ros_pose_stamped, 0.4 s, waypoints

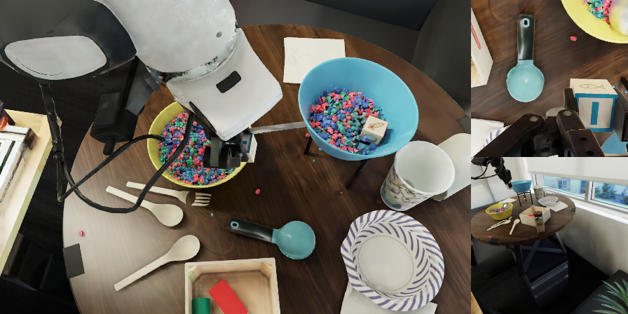R 570 140 199, 22 7 -97, -2 100 6, 29. Camera 606 -112 668, -8 44 -89, 98 17 0
pose: {position: {x: 0.5697, y: 0.1397, z: 0.1986}, orientation: {x: -0.006, y: 0.993, z: 0.033, w: 0.110}}
gripper: {position: 0.0287}

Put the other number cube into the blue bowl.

pose: {position: {x: 0.6888, y: 0.2370, z: 0.2255}, orientation: {x: -0.009, y: 0.991, z: 0.041, w: 0.125}}
gripper: {position: 0.0000}
